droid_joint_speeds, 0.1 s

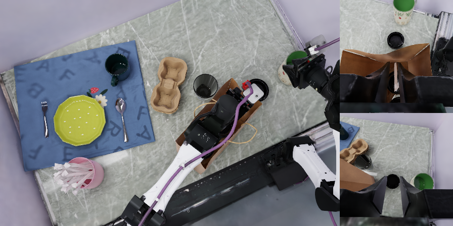R joints -19 51 75 -52 -23 -12, 246 -323 349, 89 13 -43, 14 -99 0, 30. L joints -62 102 95 -23 8 5, 218 -162 266, 27 -83 -49, -95 -30 -1, 20. Camera 66 139 1309, 20 -8 -98, -42 -91 -1

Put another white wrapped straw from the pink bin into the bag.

[0.00, 0.00, 0.00, 0.00, 0.00, 0.00, 0.65, -0.02, 0.06, 0.88, -0.85, -0.04, -0.01, 0.76]
